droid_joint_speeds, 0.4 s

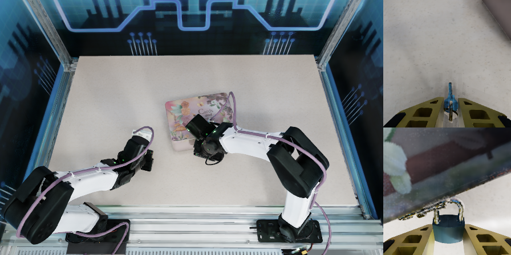R joints 47 104 63 -31 6 60, 269 -39 40, 27 14 -95, -22 -95 -21, 23. L joints -33 76 21 5 -15 -15, 269 175 39, 65 -13 -75, -22 -97 -3, 13. Camera -165 -5 967, 50 1 -86, 1 -100 -1

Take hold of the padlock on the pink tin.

[0.05, -0.17, -0.44, 0.68, 0.09, 0.36, 1.00, -0.01, 0.06, -0.01, 0.06, -0.01, -0.02, 1.00]
